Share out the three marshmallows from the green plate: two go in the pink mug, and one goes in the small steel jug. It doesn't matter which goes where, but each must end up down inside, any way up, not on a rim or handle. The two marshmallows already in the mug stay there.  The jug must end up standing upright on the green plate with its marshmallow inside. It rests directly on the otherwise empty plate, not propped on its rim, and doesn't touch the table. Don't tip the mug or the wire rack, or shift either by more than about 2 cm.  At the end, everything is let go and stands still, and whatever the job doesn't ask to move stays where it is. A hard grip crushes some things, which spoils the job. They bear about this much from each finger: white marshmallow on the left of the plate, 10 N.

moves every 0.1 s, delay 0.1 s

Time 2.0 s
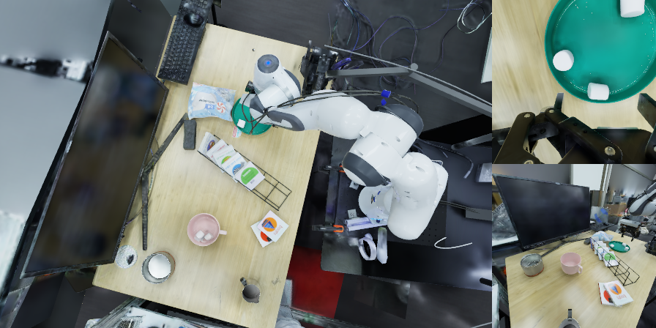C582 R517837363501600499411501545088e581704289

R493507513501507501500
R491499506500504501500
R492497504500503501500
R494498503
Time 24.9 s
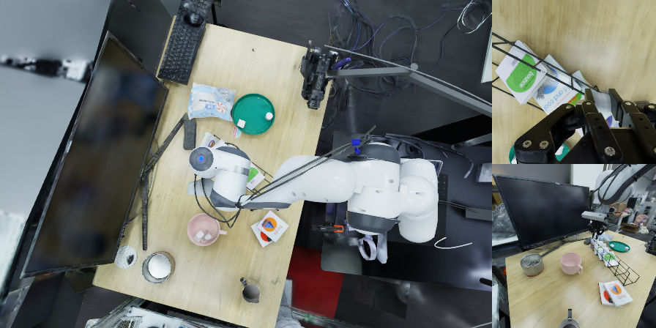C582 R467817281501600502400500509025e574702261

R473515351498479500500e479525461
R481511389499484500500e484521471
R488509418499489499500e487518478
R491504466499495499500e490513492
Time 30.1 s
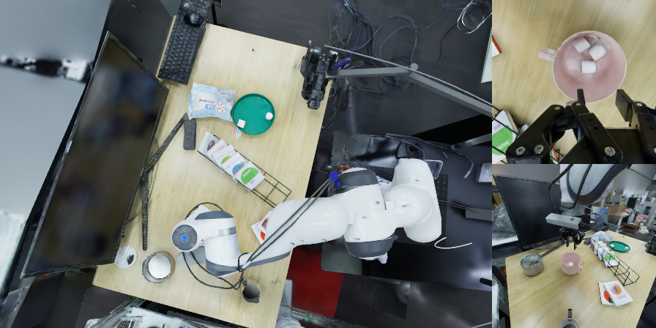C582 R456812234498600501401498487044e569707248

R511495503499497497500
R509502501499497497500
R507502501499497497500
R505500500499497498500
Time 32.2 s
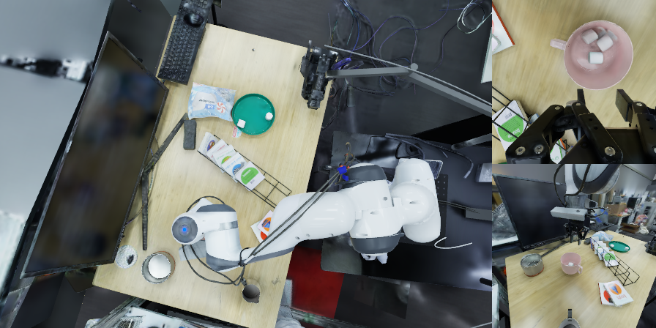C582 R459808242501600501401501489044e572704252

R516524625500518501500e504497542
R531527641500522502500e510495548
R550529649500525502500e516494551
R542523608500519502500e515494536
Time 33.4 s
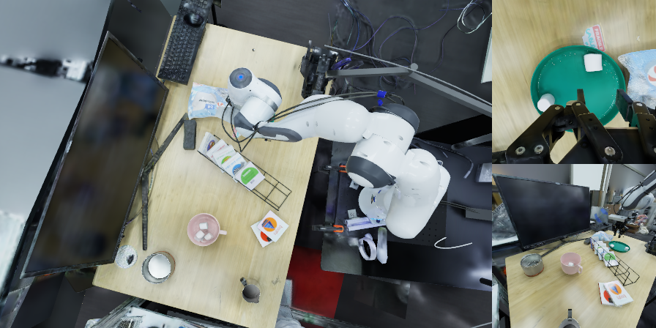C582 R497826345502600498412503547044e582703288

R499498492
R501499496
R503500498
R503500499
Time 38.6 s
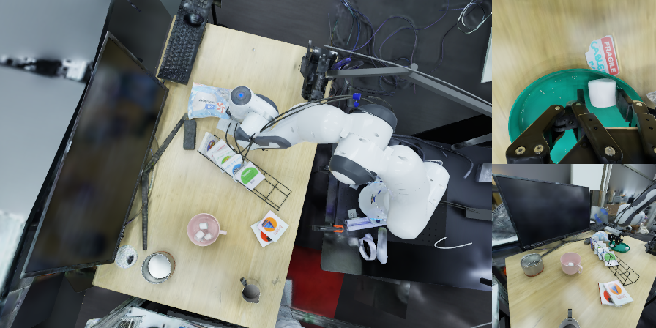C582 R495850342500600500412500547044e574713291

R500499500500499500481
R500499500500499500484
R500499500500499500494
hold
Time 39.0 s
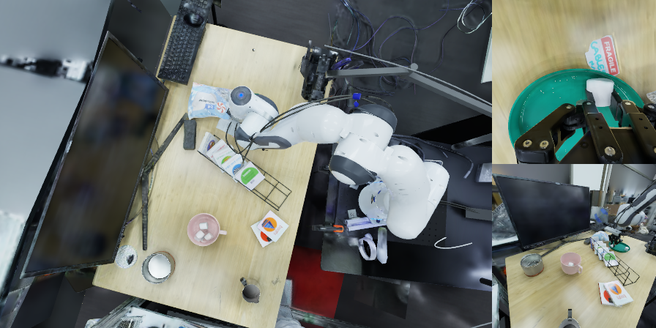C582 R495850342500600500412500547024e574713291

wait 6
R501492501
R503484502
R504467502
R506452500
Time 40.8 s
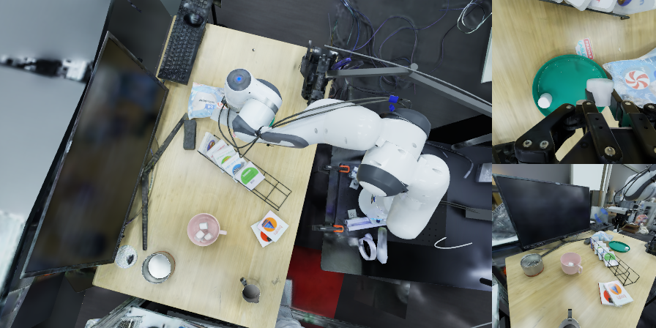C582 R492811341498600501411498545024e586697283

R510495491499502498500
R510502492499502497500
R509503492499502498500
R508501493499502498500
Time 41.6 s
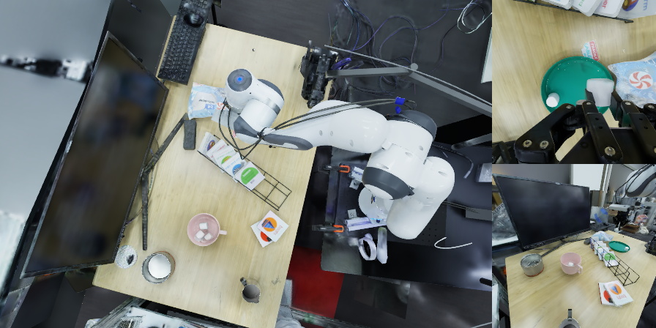C582 R494809338500600500411500546024e588695282

R502499500
hold
hold
hold
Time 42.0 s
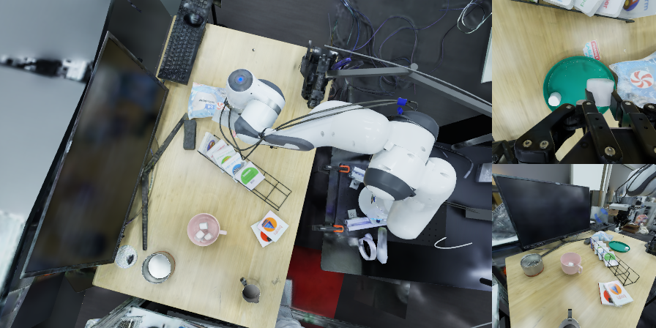C582 R495808338500600500412500547024e589694281

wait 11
R491502492500497500500e496502499
R470505465500489500500e486506492
R443511425500478500500e473513482
R419518380500466500500e460520470
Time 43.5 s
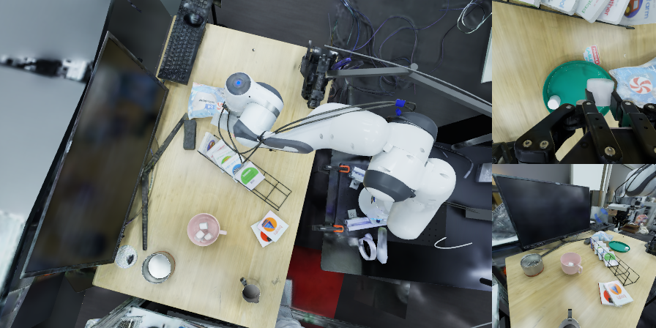C582 R492808333500600500409500542024e587695279

R434517403500472500500e466519477
R432521380501467500500e461525469
R436524362501461500500e460529462
R451519397501470500500e468524471
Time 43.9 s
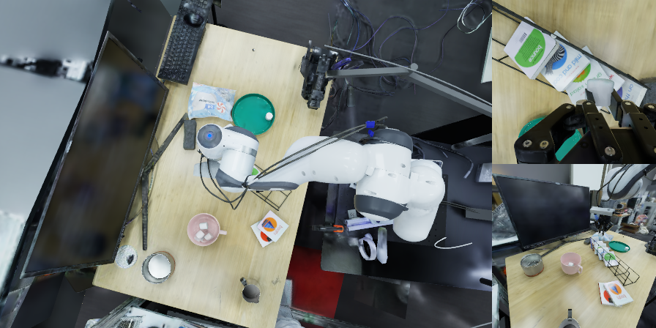C582 R472812295500600500401500511024e579699269

R456522376501467500500e468528462
R466522371501465500500e471529459
R474521371500466500500e475528458
R483517398500473500500e481524466
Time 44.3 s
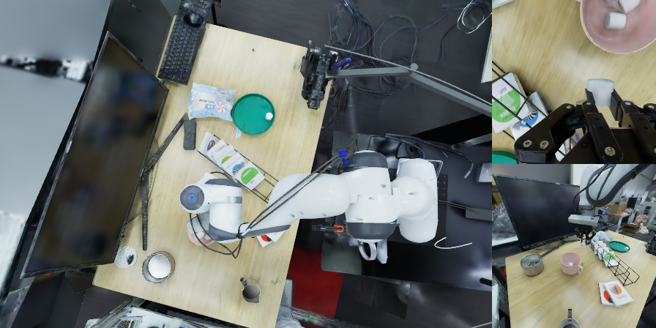C582 R461818252500600500403500477024e571705257

R488512445501484500500e487518481
R490506486501491500500
R490502508500496500500
R491501513
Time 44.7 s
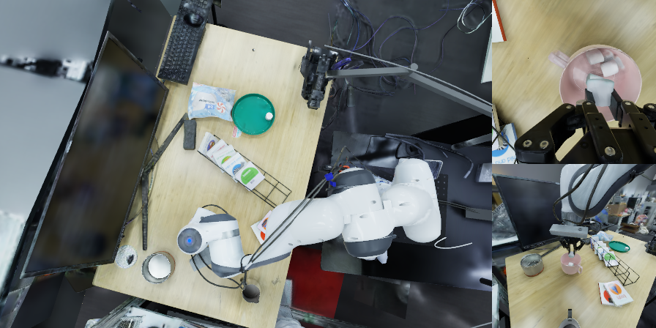C582 R459822230500600500408500461024e568709248

R493501509
R495502504
R496502500
R498502499
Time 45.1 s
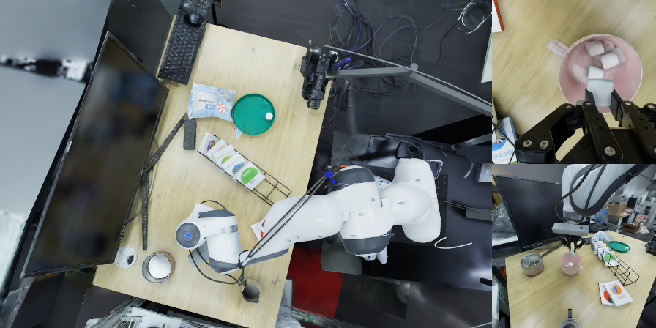C582 R458821233499600500408499460024e567709249

hold
hold
hold
hold
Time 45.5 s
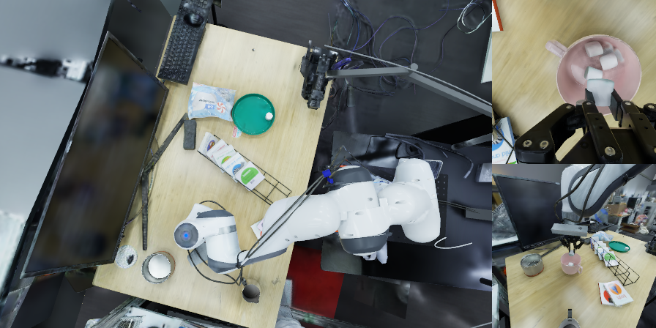C582 R457822233500600500409500459024e566710250

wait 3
R500507501
R498514503
R497522503
R495527502
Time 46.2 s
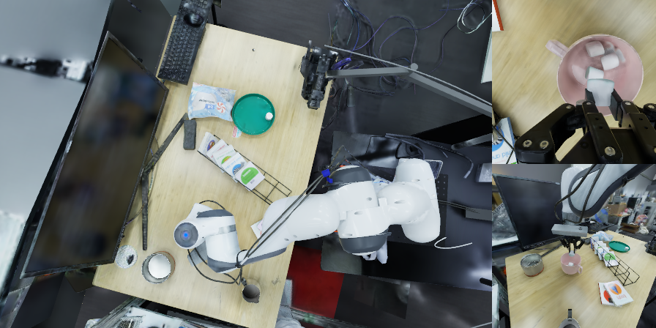C582 R458823233501600500409501459024e566711250

R493528501
R492527500
R492525500
R492524500
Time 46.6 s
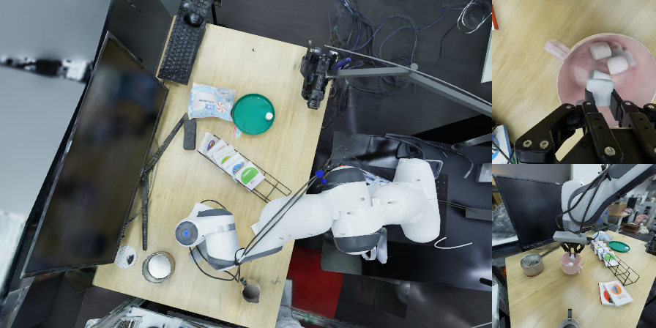C582 R458831234502600500409502459024e563714250

R493523500
R495523500
R496522500
R497520501
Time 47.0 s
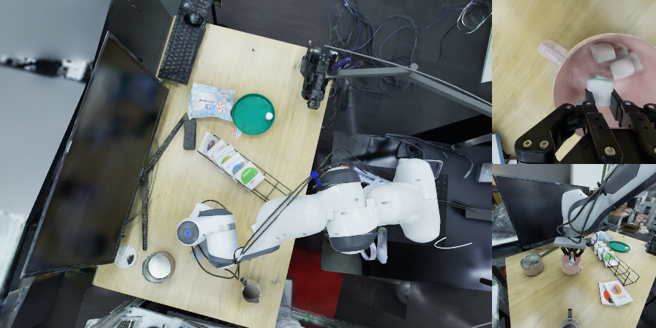C582 R458838234502600500409502459024e561717250

R496514501
R496508501
R496503501501500503510
R495501501501500503510
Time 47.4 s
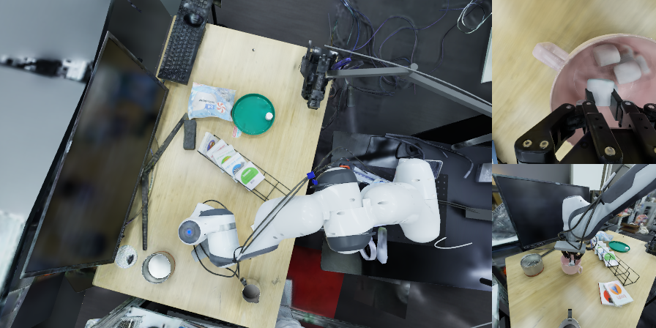C582 R458842234502600500409502459025e560719250

R496501501501500503507
R496501500
R497501500
hold
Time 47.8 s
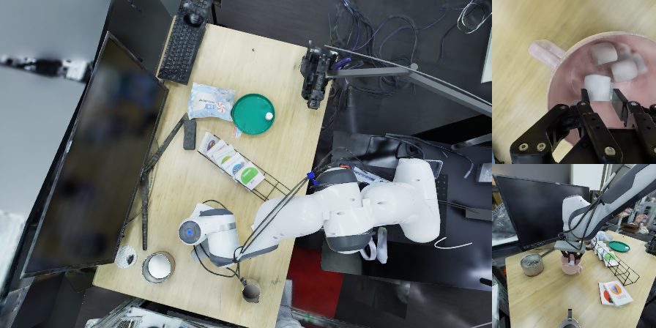C582 R457842234501600500409501459034e560719250

R501502501
R502502501
R502501500
hold
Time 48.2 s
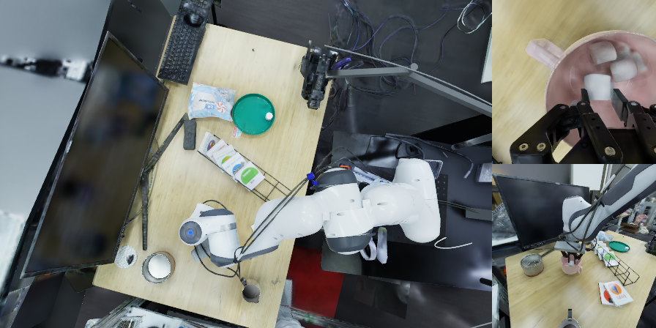C582 R457842234500600500409500458034e560720249

R501490500
R501482500
R501464502
R503448504
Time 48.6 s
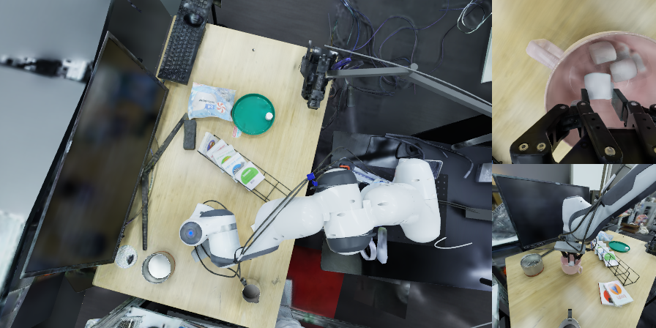C582 R456841234499600501409499458034e561719249

R512436518500501498509
R520431530499501497509
R528432542499501497506
R534436549498499497500
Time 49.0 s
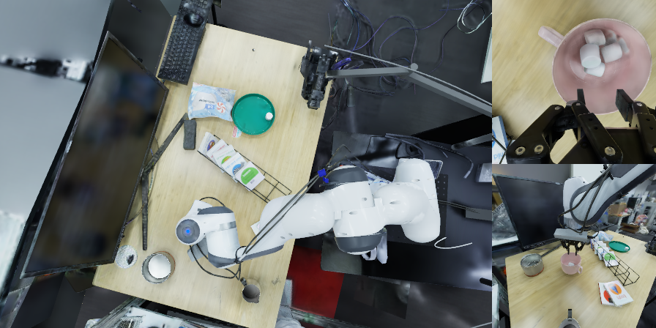C582 R455826238497600502408498460044e566711251

R537439549498499497500
R538442546498498497500
R536447538497498497500
R534452532497498497500
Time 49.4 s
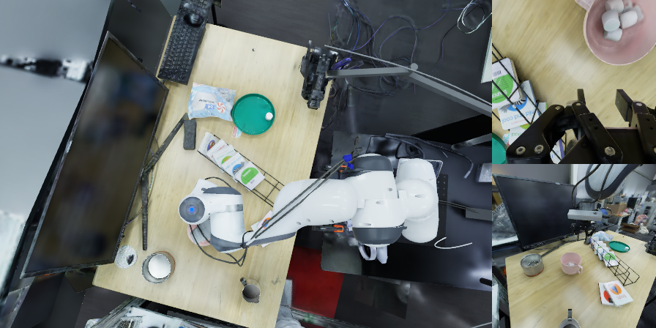C582 R461808255497600503408499460043e575701256

R527467517496498497500
R521481505496498497500
R516492497496498497500
R512498493496498497500
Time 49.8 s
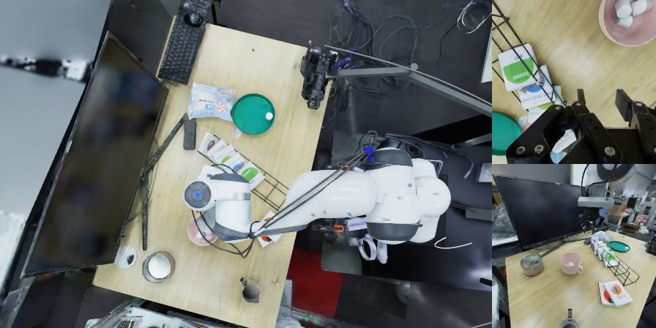C582 R466799263498600503408499460043e581695258

R510498493496498497500
R509497493496498498500
R507495495497499498500
R505495497
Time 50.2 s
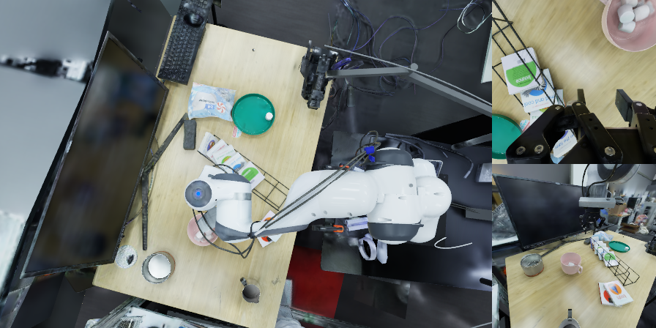C582 R468799262499600501409500460043e582695258

R503496499
R501498500
hold
hold
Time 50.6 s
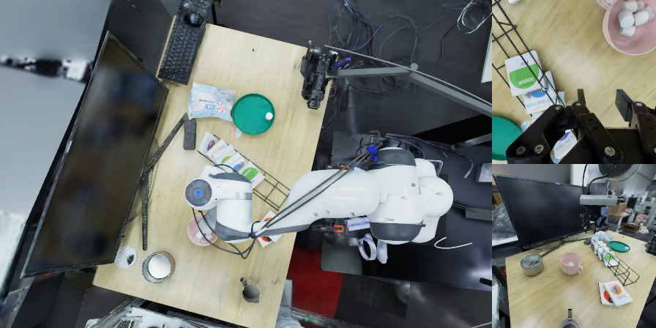C582 R469798261500600500409500459043e583694258

hold
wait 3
R499502502e500500500
R500504506500498500500e500500502
R501507514500496500500e499501504
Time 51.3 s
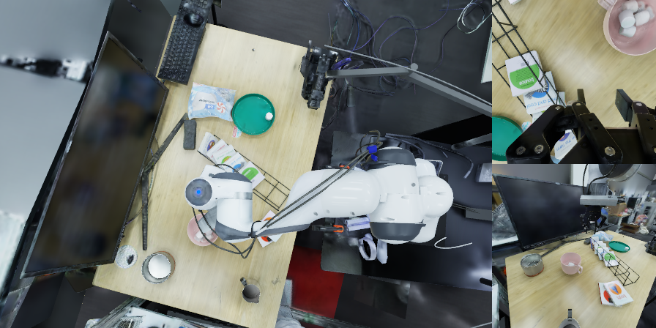C582 R469798261501600500409501459043e583694259

R502511523500493501500e499501506
R503516532500491501500e498502509
R504520540499489501500e498502511
R506524546499487502500e497503513
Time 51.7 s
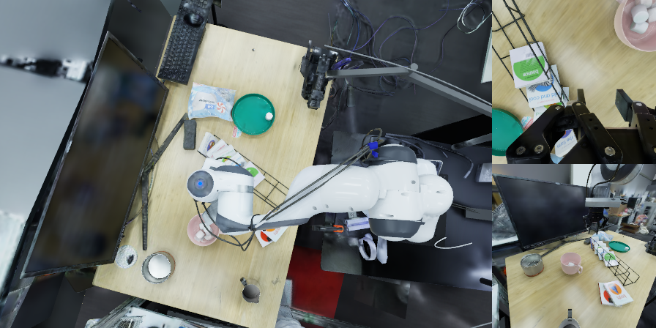C582 R471801268502600500412502453043e583694261

R507528552499485502500e497504514
R510531557500483502500e496505515
R513533560500482502500e496505517
R516534563500480503500e496506518
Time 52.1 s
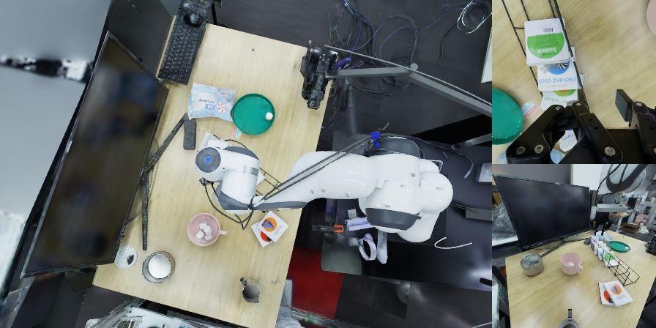C582 R476807284502600499420501439043e583694265

R520535564500479503500e497506519
R524535565500479503500e498506519
R527535565501479503500e498506520
R530535564501479503500e499506520
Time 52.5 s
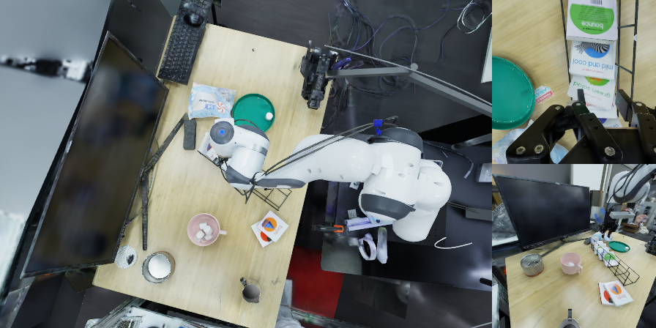C582 R484817304502600498435499424043e583695271

R533534562501478502500e499506520
R536533559501478502500e500506520
R537531557502479502500e501506519
R537529553502480503500e502505518
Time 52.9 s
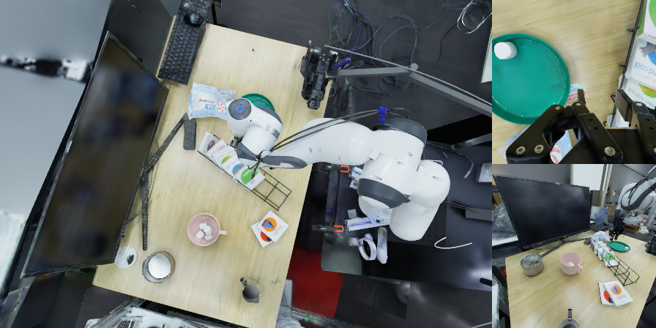C582 R497826323502600497453498412043e584696278

R537528549502481503500e502505517
R536526544502482502500e502505516
R534523540503484502500e502505515
R531521535503485502500e501505513
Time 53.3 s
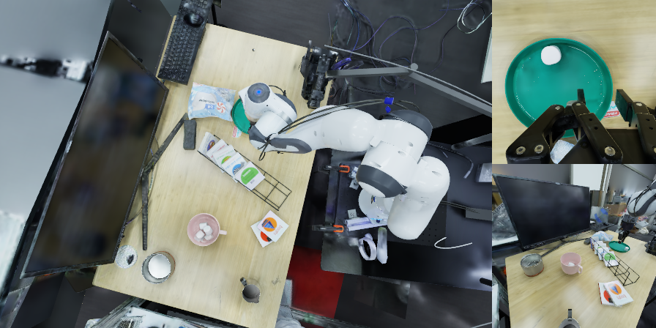C582 R511834337501600497470498404043e586697283

R527518530503487502500e501504511
R522515525502489501500e500504509
R515512520502491501500e499504507
R507509515502494502500e498504505
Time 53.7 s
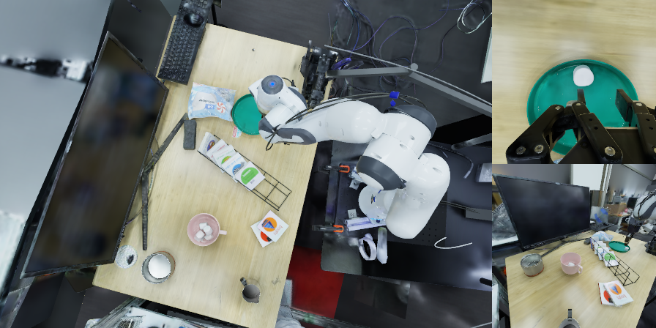C582 R521838345502600498483498402043e588698287

R501507510503496502500e496504502
R497505507503498502500
R496504506503499501500
R495504506
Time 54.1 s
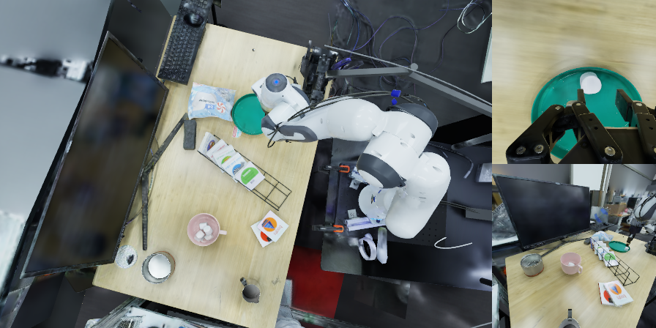C582 R523839347501600498486498401043e588698288

R495504506
R496504506
R497503504
R498502503
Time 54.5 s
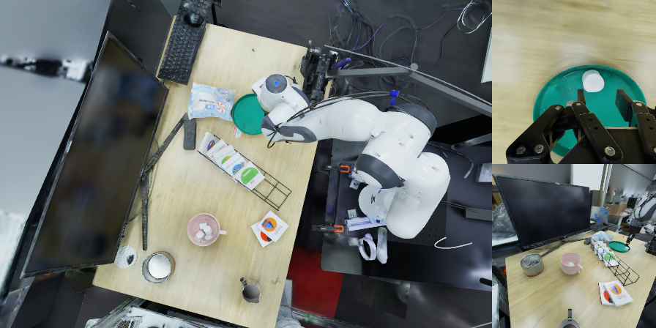C582 R522840348500600500487500401043e587698287

R498501502
R498499502
R499499502
R499499501
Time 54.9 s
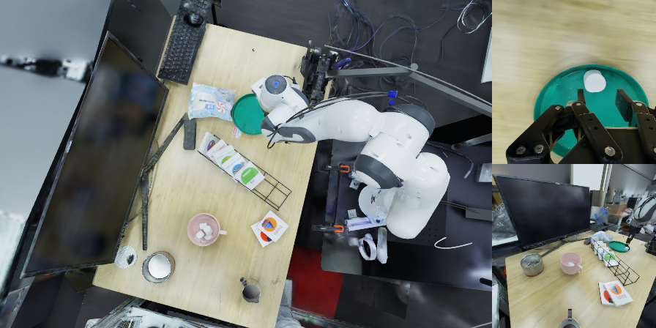C582 R522840348500600500487500401043e587698287

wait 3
R501506501
R502511502
R501515503
R500517504
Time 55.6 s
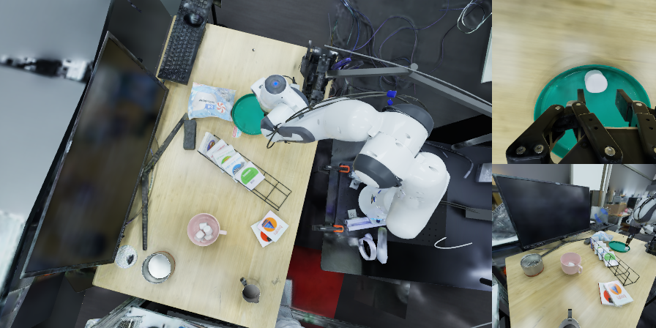C582 R522842348501600500487500401043e586699288

R498513504
R499511503
R499509502
R500509501
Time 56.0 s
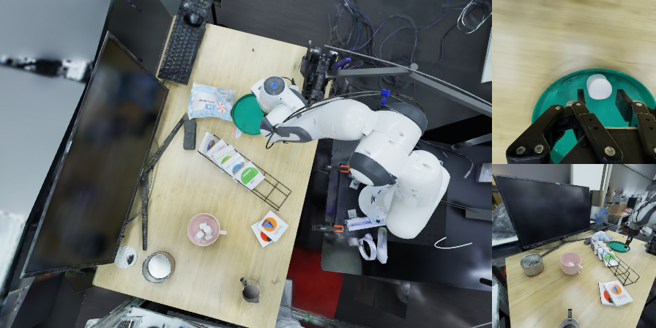C582 R522846349502600500487500401043e584702289

R502508500
R504508499
R505507499
R505505499
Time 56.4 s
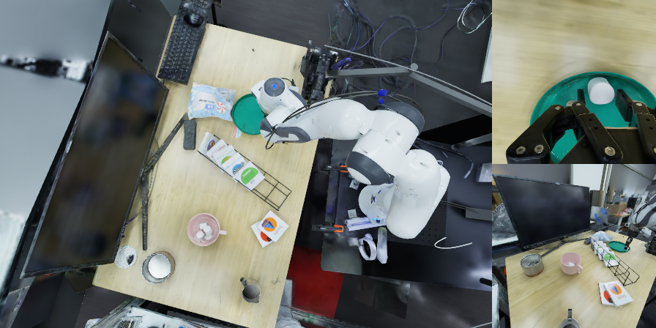C582 R523848349502600500487501401043e583703290

R505503499
R504501498
R503500498
R503500497
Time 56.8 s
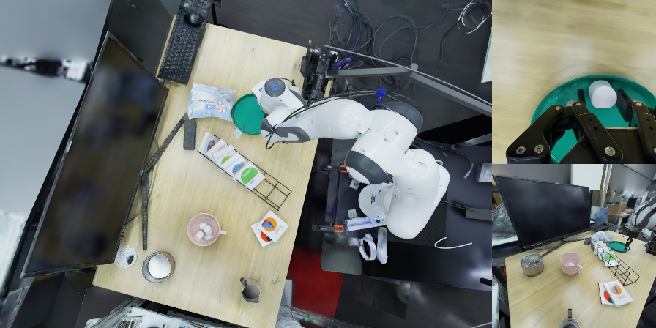C582 R523850349502600500487501401043e583703290

R503499497
R502499497
R501498497
R500497498
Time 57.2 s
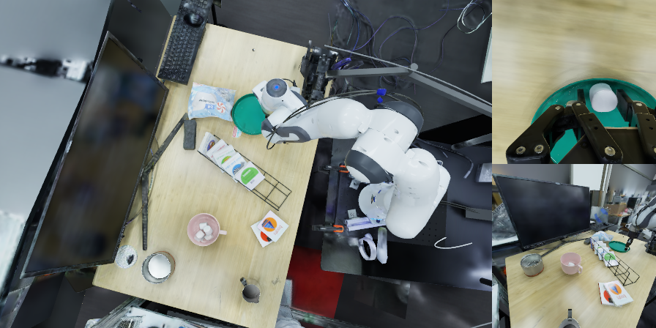C582 R524850349501600500487501401043e583703291

R500496498
R500496498
R500496499
R501497499
